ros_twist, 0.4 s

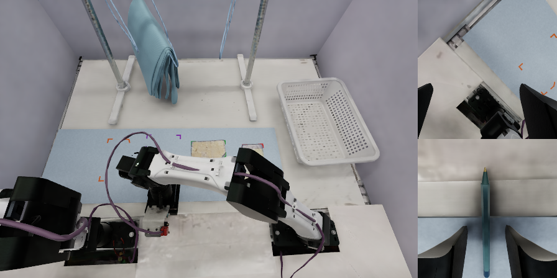R 105 122 21, -35 -1 -94, -2 100 0, 40. L 62 493 333, 50 42 -75, 74 -66 12, 90. Camera -10 7 692, 44 -3 -90, -1 -100 3

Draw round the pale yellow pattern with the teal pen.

right_twist: {linear: {x: -0.010, y: 0.001, z: 0.042}, angular: {x: 0.01, y: -0.02, z: 0.00}}
right_gripper: {position: 0.040}
left_twist: {linear: {x: 0.000, y: 0.000, z: 0.000}, angular: {x: 0.00, y: 0.00, z: 0.00}}
left_gripper: {position: 0.091}
